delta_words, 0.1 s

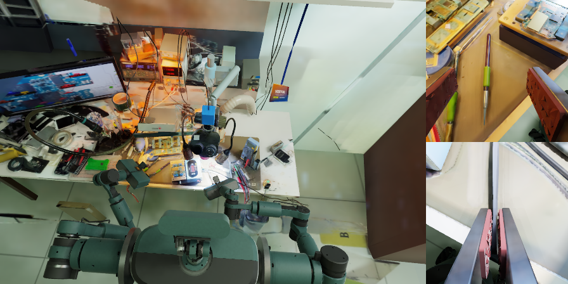R 34 1241 529, -23 81 53, 91 0 40, 4. L -286 1160 568, 52 69 50, 68 1 -73, 50. Camera 1261, 2 85 53, 100 -2 0

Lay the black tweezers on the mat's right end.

R right 4 up 2 near 7 tipaway 0 close 4 L close 1
